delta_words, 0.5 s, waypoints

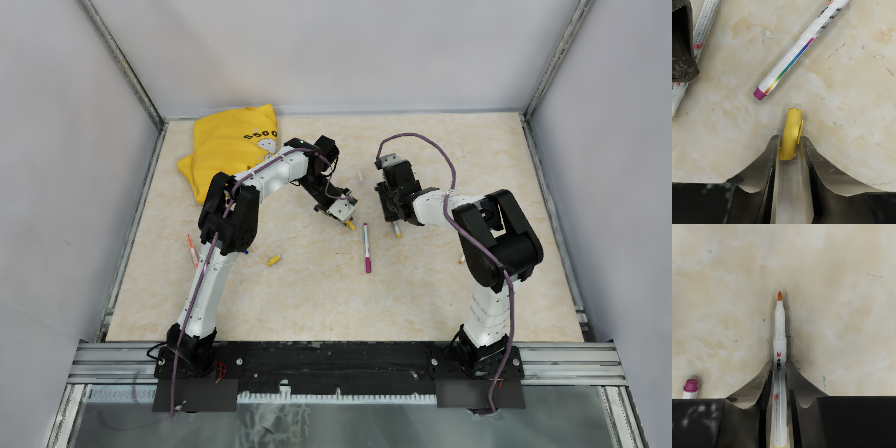R 95 923 573, -19 77 61, 96 0 29, 9. L -18 920 545, 61 69 -39, -69 22 -68, 14. Camera 941, -4 86 50, 100 5 0

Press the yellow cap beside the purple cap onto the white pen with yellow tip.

R right 3 up 48 near 4 tipnear 1 ccw 1 close 9 L left 1 up 47 away 2 tipaway 1 close 14
